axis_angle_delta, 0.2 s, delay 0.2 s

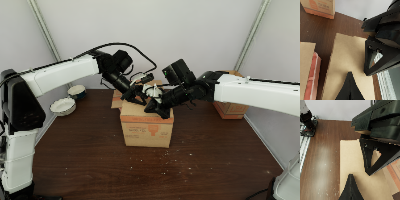R 269 6 215, 19 73 -66, 98 -11 16, 0. L 314 22 214, -19 -73 -66, -95 -3 30, 0. Camera -113 -14 582, 77 2 -64, 2 -100 0

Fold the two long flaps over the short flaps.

left position: 0.1 -0.3 0.1; rotation: -0.80 0.03 -0.61 0.8
